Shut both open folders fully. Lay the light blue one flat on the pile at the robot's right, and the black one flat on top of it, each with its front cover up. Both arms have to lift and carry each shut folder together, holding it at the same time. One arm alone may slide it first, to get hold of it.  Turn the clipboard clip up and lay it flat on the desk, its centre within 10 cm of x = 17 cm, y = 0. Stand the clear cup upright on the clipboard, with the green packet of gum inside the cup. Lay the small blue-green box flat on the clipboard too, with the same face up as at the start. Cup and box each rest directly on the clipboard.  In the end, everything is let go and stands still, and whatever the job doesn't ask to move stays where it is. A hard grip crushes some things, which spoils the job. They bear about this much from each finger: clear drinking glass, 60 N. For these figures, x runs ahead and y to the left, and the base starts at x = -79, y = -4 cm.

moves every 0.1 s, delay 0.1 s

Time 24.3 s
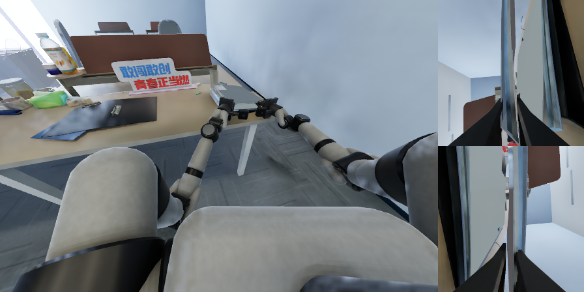C547 R554584414441502581509401509008e591572291 L519580402540511591492599492015e468603278

R492511504491498497514 L495509507491498497514
R494509501484497495506 L495507505484497495500
R495505500481496493516 L494505505481496494516
R493501499483495493510 L496499504483497493507
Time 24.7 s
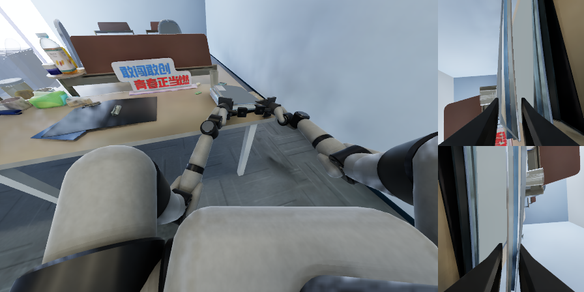C547 R555587417442516580505403523017e589569294 L518583405539523589495597477026e469602281

R496502486490496495507 L502499490490498495500
R499505475496497498500 L506499479497499498500e496508488
R503512471497498499500 L509504476e493510485
R504520480496499499500e515511483 L502508486
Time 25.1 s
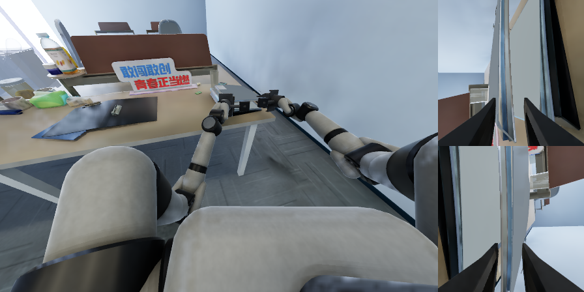C547 R555582413441526576500405532024e595566291 L520580400539529587502594467030e471603280

R500516483497498499500e511510486 L499506489
R496511483498498500500 L501503488
R498507483 L503503487
R498510485498498500500 L502505490
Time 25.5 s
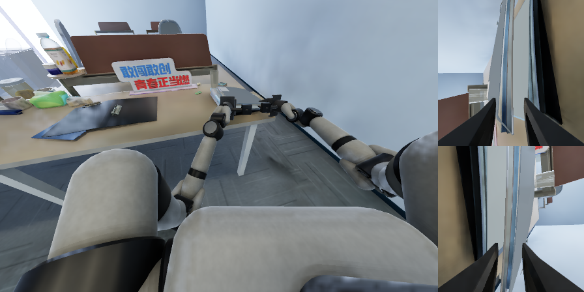C547 R558585407441527576500406533024e601568285 L521581395539530587502594467030e470605277

R496512487497497500500 L501504492
R495513487497497500500 L501503492
R495512487498498500500 L502502492
R495511487 L501503493
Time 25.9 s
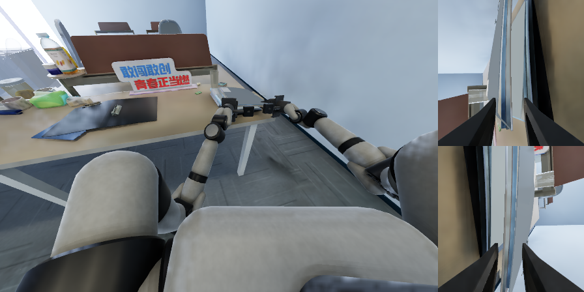C547 R559584404441527576500406533024e604567282 L522581392539530587502594467030e470606274

R495510489498498500500 L501503494
R494510492498498500500 L499504497
R494510494498498500500 L498503499
R492510495498497501500 L498503499
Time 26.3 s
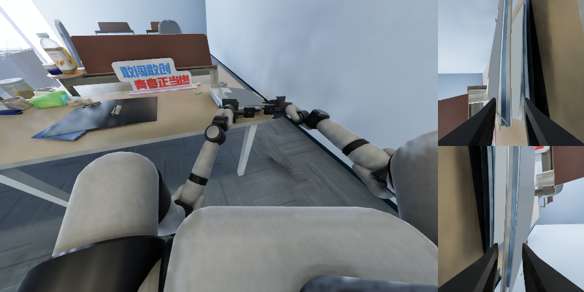C547 R560585402442528577499406533024e606567280 L522581391539530587502594466030e470606273

R492510495498497501500 L498503499
R491510494498497500500 L498503499
R491510494498497500500 L499502500
R494508496
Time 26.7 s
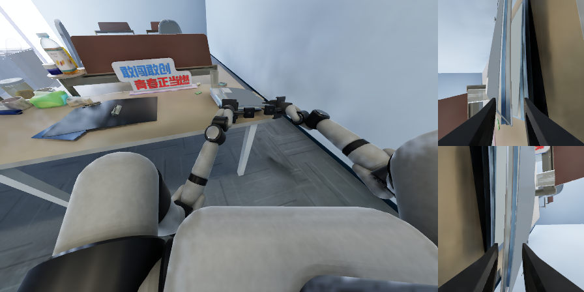C547 R560585402441528576499406534024e606567280 L522582390538531587502594466030e470606273

R496506497
R496503499
R497501499
R498501500
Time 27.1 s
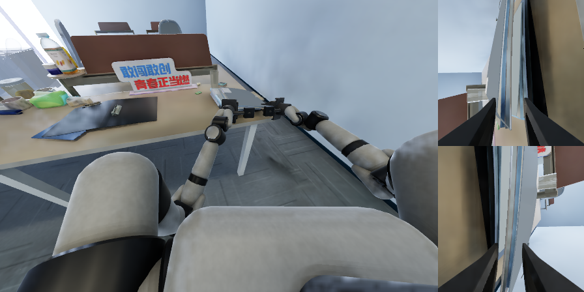C547 R559586401440528575499406534024e605568280 L522582390538531587502594466030e470606273

hold
hold
hold
hold
R501500501505504501500 L500501504504502501500
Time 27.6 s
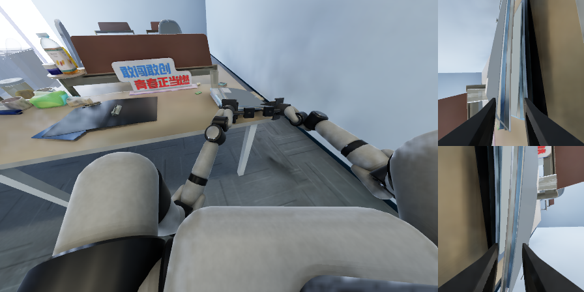C547 R558586401440528575499406534024e605568280 L522582390538531587502594466030e469606273

R501500501509508502500 L499501509509504503500
R500502499507506502500 L499502508507503502500
R502506499505506501500 L497503508506502502500
R505504501507507501500 L500499508508503502500
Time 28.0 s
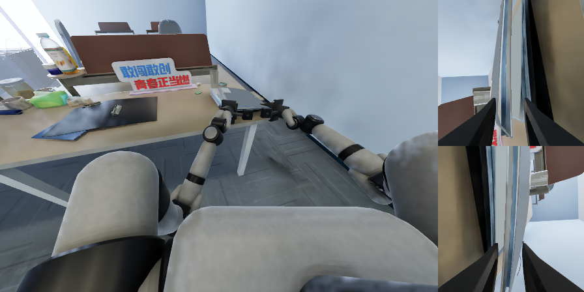C547 R558586402445520581504404527024e605571278 L522582392540526588497596473030e468606274

R502501500508506501500 L498501509508503502500
R502503500507506501500 L497501509507503502500
R501502500507507502500 L498500508507504501500
R501502500507507502500 L498500509507503501500
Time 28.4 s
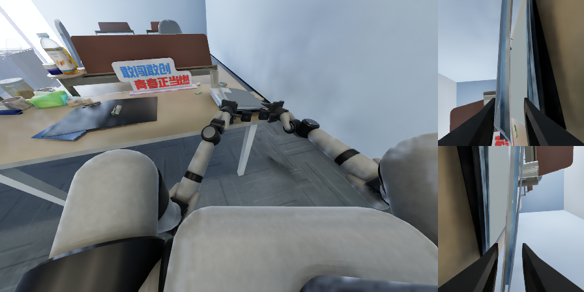C547 R559585402452511587507401516024e605574277 L522582395543518588493598483030e466605275

R500502499505504501500 L499501506505502501500
R500503499502502501488 L499501503503501501485
R501502499501501500488 L498499501502500500485
R501500500501501500493 L498501502501500500491
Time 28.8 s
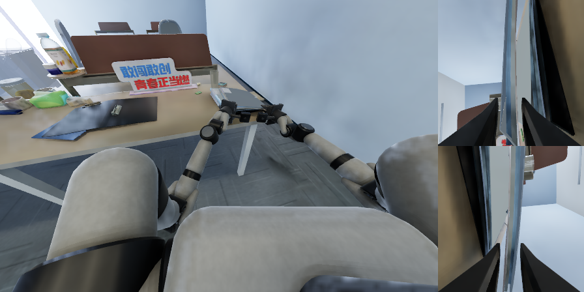C547 R559587402456506590509401511016e604577276 L522582397545514588492599488020e465604277

L498501501
L498501501
L498501501
R501501500500500500488 L499502501500500500485
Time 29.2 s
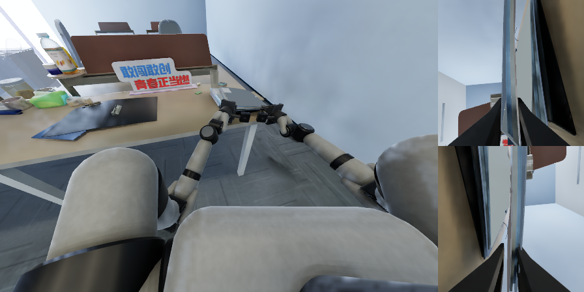C547 R559587402456506590509401511012e604577276 L522582397546514588492599489015e465604277

R501501500500500500488 L499502501500500500485
R500501500500500500493 L500502501499500500486
R500501500500500500493 L499502501499500500486
R501501500500500500493 L499501500500500500487
L499501500
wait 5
R498496505502498500493 L498495503502498500490
R496490510504497501493 L497489506504497501490
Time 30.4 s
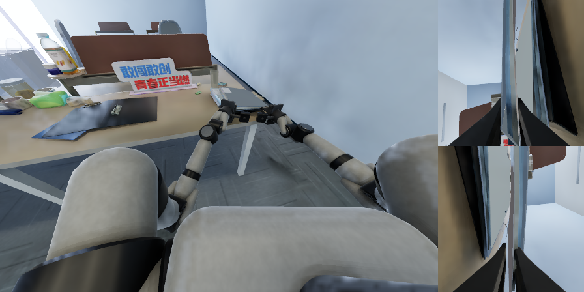C547 R559587402456505590509401510008e603577277 L522581397546513588492599489014e465604277

R492490517504494500493 L495490509503494501490
R490490521503491500493 L495491509503491501490
R490492523502490500493 L495494509501490500490
R490493523501490500493 L495495509501490500490
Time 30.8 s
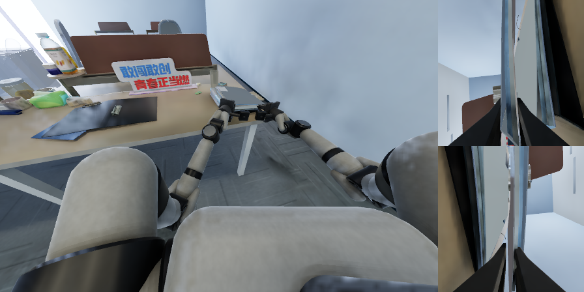C547 R555586408447503585510401509008e597576284 L519581400537512592491599491014e466603278

R493499516499494499493 L497500507499493499490
R497504509497498499493 L500505504497497498490
R499507505490499496514 L501507503490498496508
R499507504485499494500 L500507503484498494500
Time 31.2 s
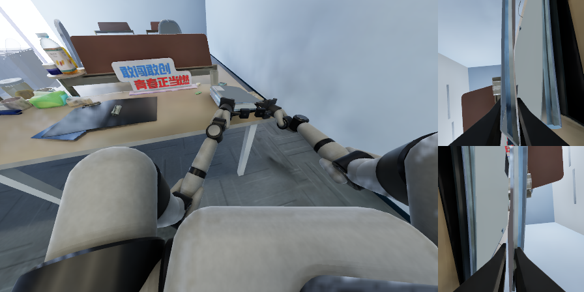C547 R553586413441505581509401513009e591572292 L518581403530513594492599489015e469603279

R500503504483498492511 L499507503481498492514
R499501503484498493500 L499505503482498492508
R499501503484498494510 L501503502483498493516
R500502503483498494510 L503501501483498493512
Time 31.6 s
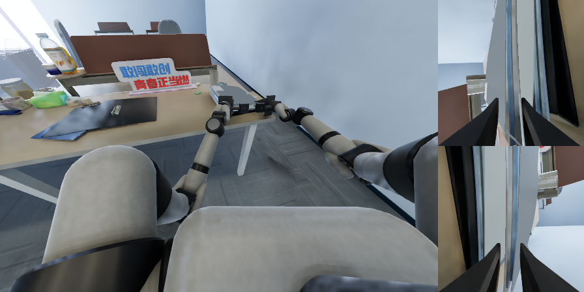C547 R553588415440531574498407538023e593566293 L516583404529536589501593462027e473602281

R503501492490499496507 L507501490489499495508
R504498483 L512503481496501498500
R507502479 L513504477e495509488
R511508488 L508504485e495505493
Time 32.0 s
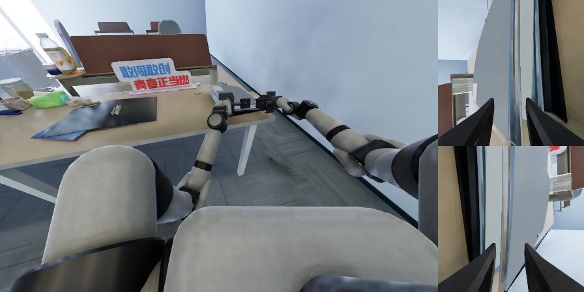C547 R553587411440539570494411545029e596563291 L518583401529542586506589454034e475601282

R509506491e510506489 L505501488
R503502490e509506490 L507497488
R501502489 L509498487
R507505491 L507499489
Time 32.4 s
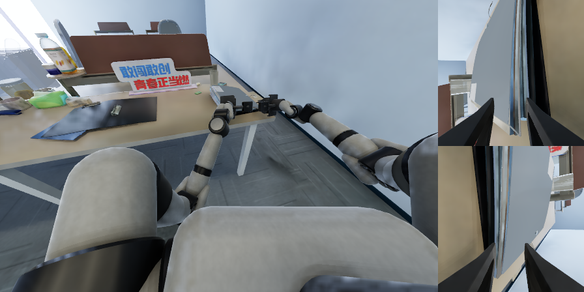C547 R555588407440539570494411545029e601564287 L519584397529543586506588454034e474603279

R506505492 L506499490
R504503492 L506498490
R504502492 L506498490
R503503493 L506498491
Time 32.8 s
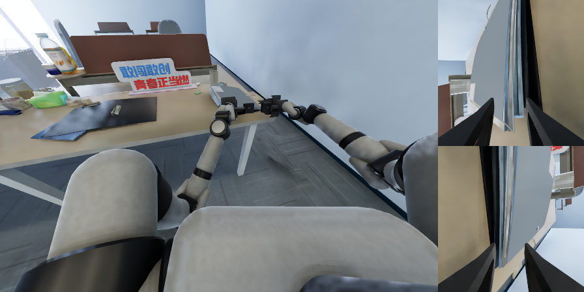C547 R557587404441540570494411545029e604564284 L520584394529543586506588454034e473604277

R502505496 L505499494
R500505498 L505498496
R499505498 L504497497
R499504499 L504498497
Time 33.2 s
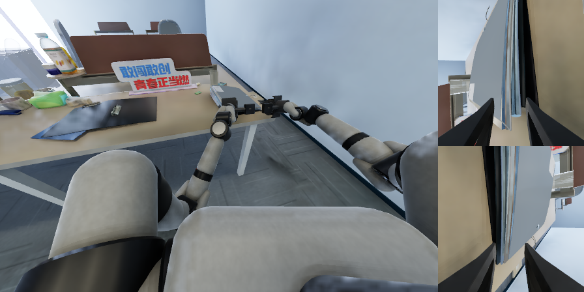C547 R558588403441540570494411545029e605563283 L520584393529543585506588454034e473605276

R499504499 L504497498
R500503499 L504497497
R500502499 L503498498
R500502500 L502499499
hold
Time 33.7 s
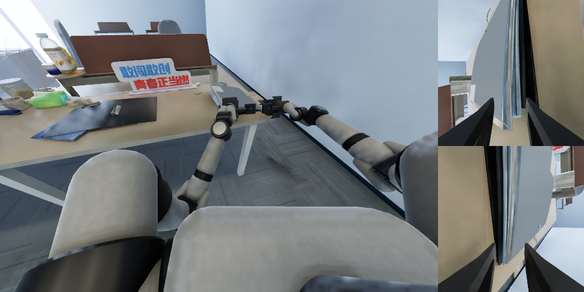C547 R558588402441540570494411546029e606563282 L521584392530543585506588454034e473605276

hold
R502486495500502501500 L491495495499497497500
R504472491500503502500 L481489491498494494500
R506467489501503501500 L478486490499493493500
R509475492502507502500 L472493494499492493500
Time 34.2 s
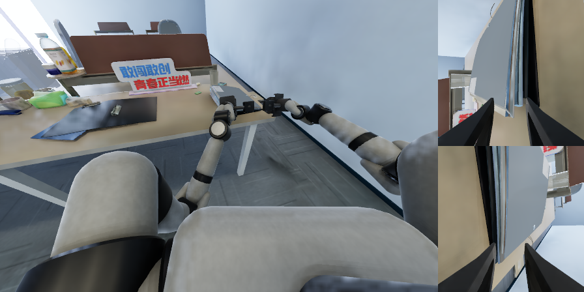C547 R557582400442539572498411546029e608561280 L517581389528543586512587453034e474606275

R509482492502511505500 L464499498498491491500
R508487492502511506500 L463501499498491491500
R509493492501511505505 L466501498498492491506
R509492493501512505505 L466499498498491490506
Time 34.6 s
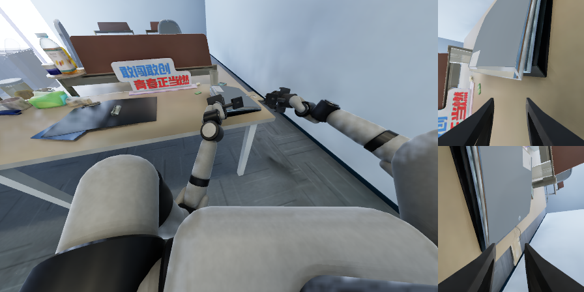C547 R560574397450534580510411544030e613557274 L503580388522542588527584453035e474608271

R506490494501511505500 L465499499498491490500
R507490494501510505500 L468499499498492490500e500502499
R508490493502511506500 L465499499498491490500e499502500
R507491493502511505500 L466498499499492491500
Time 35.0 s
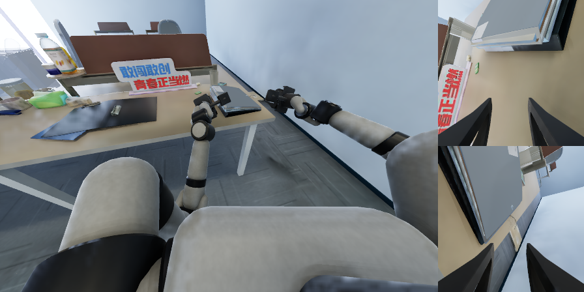C547 R562571394460529587523411540033e615555271 L489579388516542589544578455039e475609270

R507490494502511505505 L467498498499492491500
R507488494502511506505 L466499498498491490500
R507489494502510505500 L467498499498491490500
R507489494502511505500 L467497499499492490506
